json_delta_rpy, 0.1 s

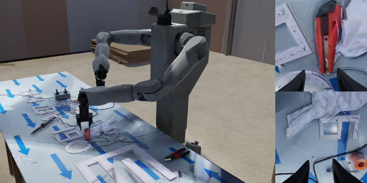R 474 -198 141, 1 1 -100, 100 -2 1, 34. L 664 -47 63, 1 -1 -100, -93 36 -1, 47. Base. Head 0 54. Camera 1241 1434 877, -51 -79 -34, -84 55 0

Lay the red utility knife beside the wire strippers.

{"right": {"grip": 0.38}, "left": {"position": {"x": -0.7, "y": 7.3, "z": -14.0}, "rotation": {"roll": 0.3, "pitch": 0.4, "yaw": 0.0}, "grip": 0.52}}
